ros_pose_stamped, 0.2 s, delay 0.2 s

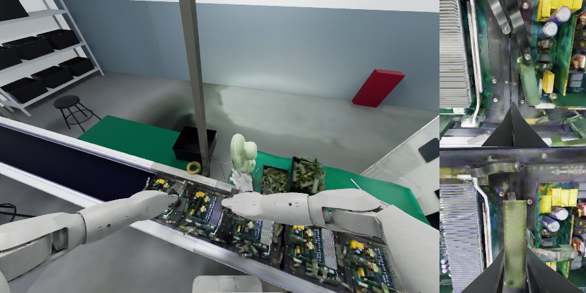R 460 -7 76, 24 -9 -97, -33 -95 1, 22. L 485 282 74, 16 -5 -99, -30 -95 0, 0. Base. Camera 159 58 968, 66 0 -75, 0 -100 0
right_pose: {position: {x: 0.4602, y: -0.0073, z: 0.0764}, orientation: {x: 0.978, y: -0.164, z: 0.125, w: 0.024}}
right_gripper: {position: 0.0221}
left_pose: {position: {x: 0.4848, y: 0.2821, z: 0.0739}, orientation: {x: 0.985, y: -0.153, z: 0.084, w: 0.012}}
left_gripper: {position: 0.0000}
base: {forward: 0.0000, left: 0.0000, turn_left: 0.000}

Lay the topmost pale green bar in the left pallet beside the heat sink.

right_pose: {position: {x: 0.4606, y: 0.0133, z: 0.0601}, orientation: {x: 0.981, y: -0.146, z: 0.129, w: 0.020}}
right_gripper: {position: 0.0158}
left_pose: {position: {x: 0.4847, y: 0.2821, z: 0.0739}, orientation: {x: 0.985, y: -0.153, z: 0.084, w: 0.012}}
